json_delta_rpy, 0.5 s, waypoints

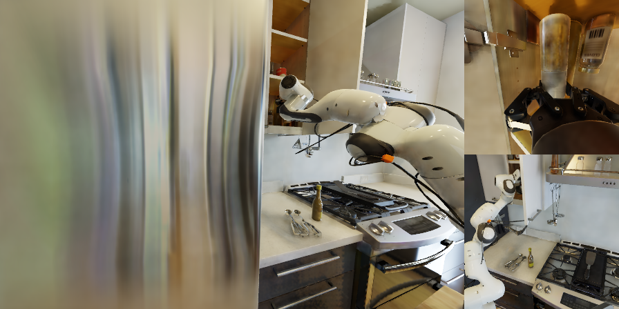R 802 1 715, 79 -62 -7, 62 79 -2, 56. Camera -61 706 444, 94 -34 -9, -33 -94 2

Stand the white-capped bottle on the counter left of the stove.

{"arm": {"position": {"x": -141.7, "y": 78.0, "z": -12.9}, "rotation": {"roll": 1.6, "pitch": 0.7, "yaw": 0.1}, "grip": 0.18}}
